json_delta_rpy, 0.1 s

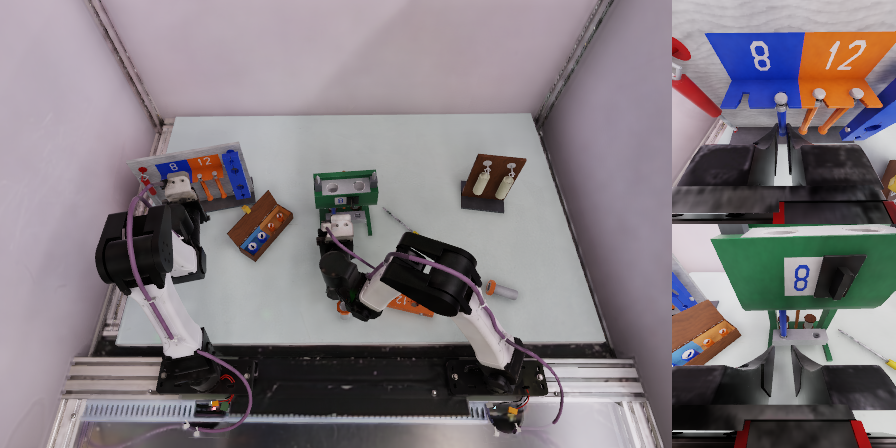R 339 36 66, 99 8 -7, 8 -100 0, 26. L 425 396 79, 97 21 -14, 21 -98 0, 10. Camera -179 16 960, 51 2 -86, 1 -100 -1

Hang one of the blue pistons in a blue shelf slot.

{"left": {"position": {"x": 2.0, "y": 0.1, "z": -0.1}, "grip": 0.00}}
